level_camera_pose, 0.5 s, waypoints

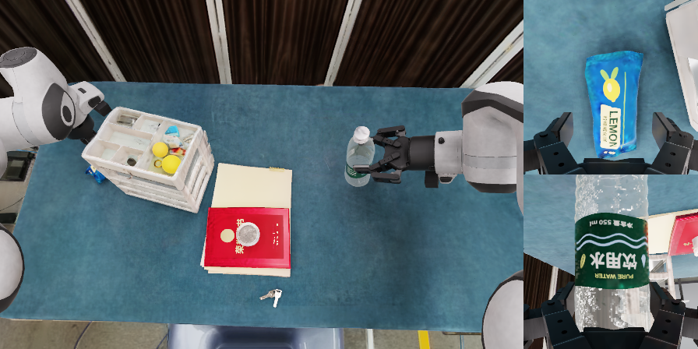R 235 694 309, -83 52 20, -26 -4 -97, 61. L -445 796 368, 1 99 -12, 79 -8 -60, 70. Camera 859, 0 94 35, 100 0 0
R559673327417552520474496403061 L389699342501599488579492440070

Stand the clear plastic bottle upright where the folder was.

R557683333411541522475497403022
